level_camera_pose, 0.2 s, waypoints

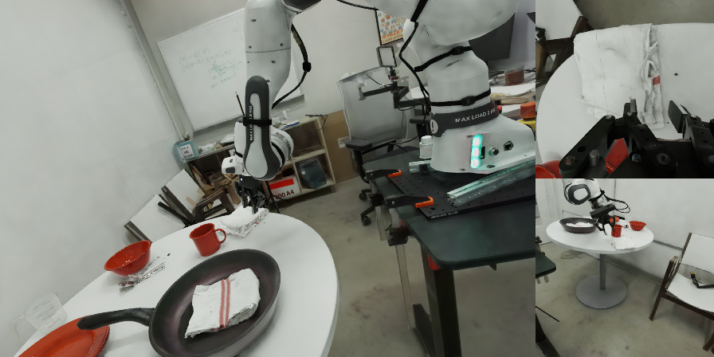R -183 363 851, -32 91 28, 65 42 -64, 45. Camera 445, -10 31 95, 95 30 0
R454591463468591528565542436045

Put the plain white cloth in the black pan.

R455593465468591527569542441045
